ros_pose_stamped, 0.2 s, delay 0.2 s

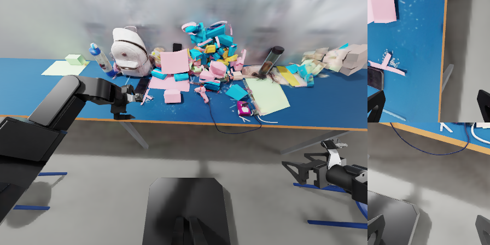R 311 -385 176, 58 19 -79, 29 -96 -2, 99. L 548 259 174, 33 -23 -91, -94 -1 -34, 99. Base. Camera 218 26 602, 50 0 -87, 1 -100 0
right_pose: {position: {x: 0.3113, y: -0.3853, z: 0.1761}, orientation: {x: -0.937, y: -0.136, z: -0.319, w: 0.055}}
right_gripper: {position: 0.0993}
left_pose: {position: {x: 0.5483, y: 0.2592, z: 0.1739}, orientation: {x: -0.679, y: 0.704, z: -0.204, w: 0.041}}
left_gripper: {position: 0.0990}
base: {forward: 0.0000, left: 0.0000, turn_left: 0.000}

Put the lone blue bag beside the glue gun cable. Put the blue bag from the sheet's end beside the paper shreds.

right_pose: {position: {x: 0.3113, y: -0.3853, z: 0.1761}, orientation: {x: -0.936, y: -0.135, z: -0.319, w: 0.054}}
left_pose: {position: {x: 0.5482, y: 0.2591, z: 0.1738}, orientation: {x: -0.679, y: 0.704, z: -0.204, w: 0.040}}
base: {forward: 0.0200, left: -0.0005, turn_left: 0.000}
